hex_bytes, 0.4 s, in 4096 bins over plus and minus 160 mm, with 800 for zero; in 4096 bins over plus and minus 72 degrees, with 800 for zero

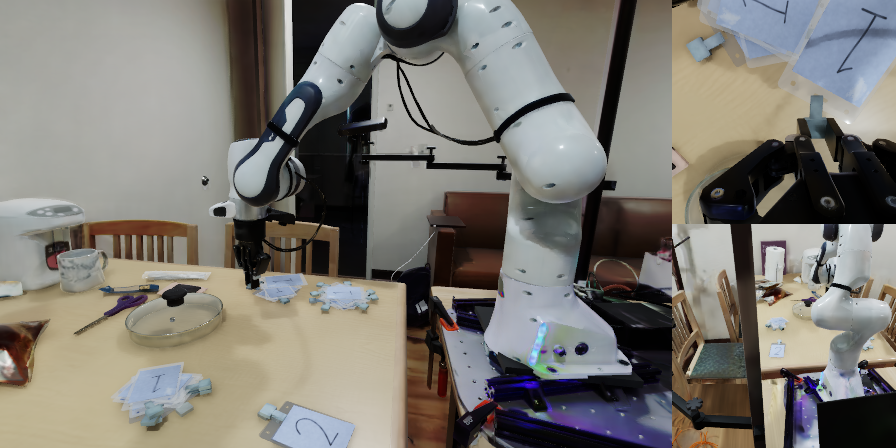R -207 339 799, -2 100 2, 71 3 -70, 21. Camera 417, 0 23 97, 100 -1 0

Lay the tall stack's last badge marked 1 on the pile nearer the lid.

9126588CF7F88017CAFFF
